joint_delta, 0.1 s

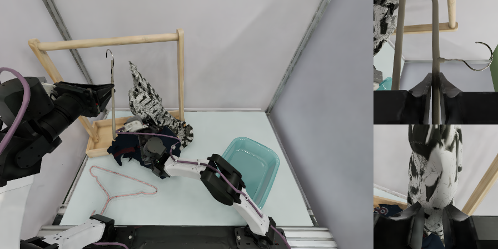R joints 61 133 100 61 42 -41, 403 174 311, 90 26 36, 13 -93 33, 23. L joints -14 65 106 -49 -4 -82, 274 215 547, 98 -18 -11, 8 -16 98, 11. Camera -111 -7 825, 67 0 -74, 1 -100 0

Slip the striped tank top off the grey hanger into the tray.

R494582602373460420477 L500493502513489514489
